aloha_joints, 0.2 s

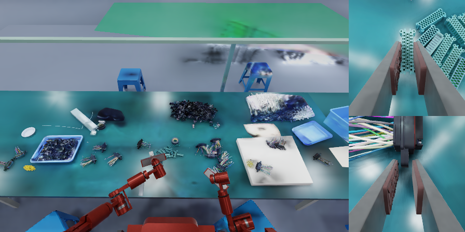R joints 129 -94 -104 -85 -19 107 53, 459 -316 21, 35 -32 -88, -72 -69 -3, 14. L joints -131 -107 149 -55 8 84 -79, 608 160 52, 54 20 -82, 35 -94 0, 12. Camera -60 -13 1259, 67 1 -74, 1 -100 0
[-2.288, -1.874, 2.599, -0.962, 0.137, 1.461, -1.378, 0.13, 2.245, -1.641, -1.811, -1.488, -0.329, 1.867, 0.918, 0.15]

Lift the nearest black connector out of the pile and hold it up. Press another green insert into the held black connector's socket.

[-2.288, -1.874, 2.599, -0.962, 0.137, 1.461, -1.378, 0.00, 2.250, -1.625, -1.813, -1.478, -0.311, 1.857, 0.921, 0.11]
